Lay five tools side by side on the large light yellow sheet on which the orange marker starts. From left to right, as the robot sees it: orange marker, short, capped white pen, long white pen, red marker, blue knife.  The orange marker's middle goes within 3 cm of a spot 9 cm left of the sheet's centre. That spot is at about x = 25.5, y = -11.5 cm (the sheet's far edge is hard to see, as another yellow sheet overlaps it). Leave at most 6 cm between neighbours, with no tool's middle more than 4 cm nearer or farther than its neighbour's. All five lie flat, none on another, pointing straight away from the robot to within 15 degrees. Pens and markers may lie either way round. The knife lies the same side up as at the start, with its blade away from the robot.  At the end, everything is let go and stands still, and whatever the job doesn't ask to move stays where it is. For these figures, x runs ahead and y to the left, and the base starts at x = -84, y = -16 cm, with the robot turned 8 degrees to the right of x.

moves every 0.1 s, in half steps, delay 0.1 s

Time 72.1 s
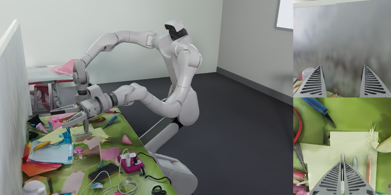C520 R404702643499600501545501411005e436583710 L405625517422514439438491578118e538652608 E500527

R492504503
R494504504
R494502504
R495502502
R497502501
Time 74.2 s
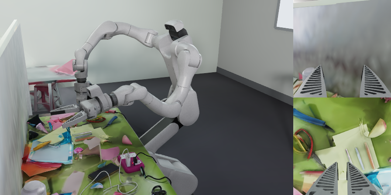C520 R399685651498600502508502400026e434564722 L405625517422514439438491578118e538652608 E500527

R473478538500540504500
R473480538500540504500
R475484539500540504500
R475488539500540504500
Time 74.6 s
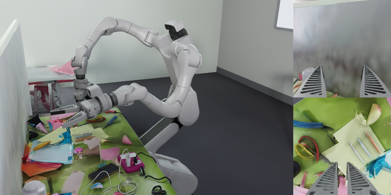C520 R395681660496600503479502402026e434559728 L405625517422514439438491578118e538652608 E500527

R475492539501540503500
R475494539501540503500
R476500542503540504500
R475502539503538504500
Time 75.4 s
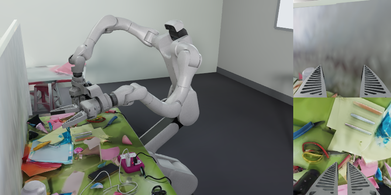C520 R386682677495600508429502429026e434557734 L405625517422514439438491578118e538652608 E500527

R478522536504540502500
R480524533502540501500
R484524525502540501500
R486522520502536501500
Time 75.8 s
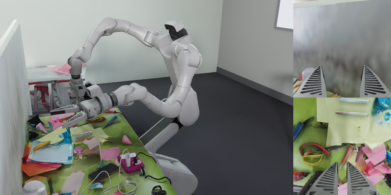C520 R383686686497599511412502453026e433561734 L405625517422514439438491578118e538652608 E500527

R490516511502524501500
R493514506502522501500
R495514502500524500500
R496514505500524500500
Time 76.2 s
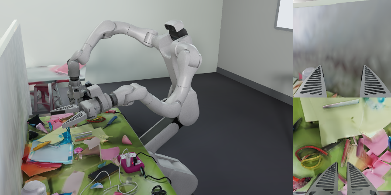C520 R381690690499599513404502471026e432566732 L405625517422514439438491578118e538652608 E500527

R497508501500514500500
R499506497502512501500
R498506495500514500500
R496508498500514500500
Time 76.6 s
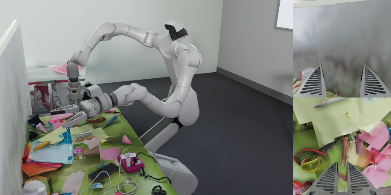C520 R381692691500599514402502482026e432569731 L405625517422514439438491578118e538652608 E500527

R496508498500516500500
R499508497500516500500
R500506496500510500500
R501504494
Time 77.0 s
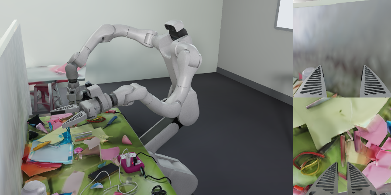C520 R380693692501599515400502493026e431571730 L405625517422514439438491578118e538652608 E500527

R500500491
R500498491
R502498492
R502500492
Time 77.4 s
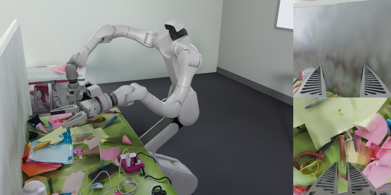C520 R380693692501599515400502494026e431572729 L405625517422514439438491578118e538652608 E500527

R500500496
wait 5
R501504498
R501508498
R500512500
R498512499
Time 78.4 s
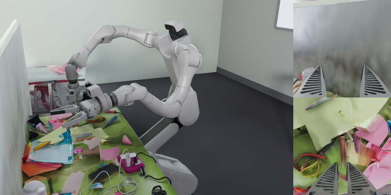C520 R381694692501599514400502494026e431572729 L405625517422514439438491578118e538652608 E500527

R498512499
R496512498
R496512498
R496512498
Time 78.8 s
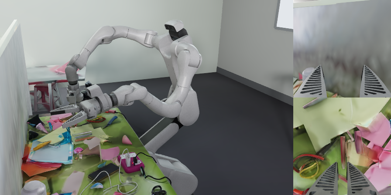C520 R381696692502599514400502494026e431574729 L405625517422514439438491578118e538652608 E500527

R498510499
R498510499
R499512497
R497512496
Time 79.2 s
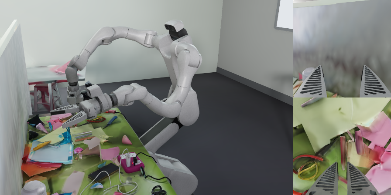C520 R381698692501599514400502494026e431575728 L405625517422514439438491578118e538652608 E500527

R496512498
R498512499500498500500
R498512499
R496512500
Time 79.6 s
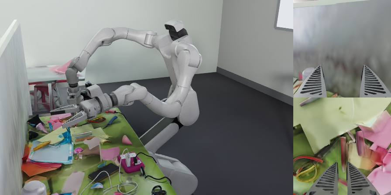C520 R381700692502599514400503494026e431577728 L405625517422514439438491578118e538652608 E500527

R496512500
R496512500
R496510500
R494506499
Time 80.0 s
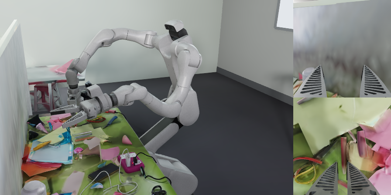C520 R381702692502599514400503494026e431578727 L405625517422514439438491578118e538652608 E500527

R494504499
R496502500
R496500500
R496500500
R496500498
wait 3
R498500499500498500473
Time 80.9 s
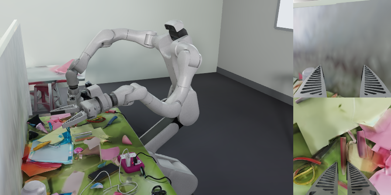C520 R381703692501599514400502493026e431579727 L405625517422514439438491578118e538652608 E500527

R498500499500498500473
R500500500500500500490
R499500502500500500490
R499500502500500500490
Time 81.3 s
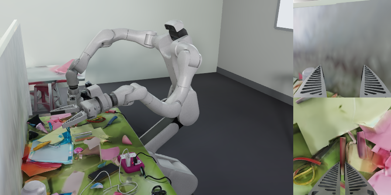C520 R381703691501599514400502492010e431578727 L405625517422514439438491578118e538652608 E500527

R499476502
R500450500
R499440497500494500490
R501442494500486500490
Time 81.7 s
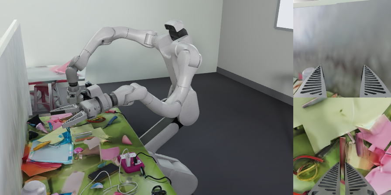C520 R381697691501599514400502491010e431574728 L405625517422514439438491578118e538652608 E500527

R502454487500474500490
R501462483500466500490
R503470479500462500490
R505472476500460500490
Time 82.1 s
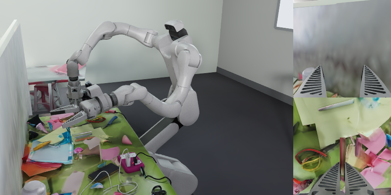C520 R381688688498599514404502472010e432566730 L405625517422514439438491578118e538652608 E500527

R508474473500462500490
R508476473500462500490
R509480471501462498490
R510484469501462498490
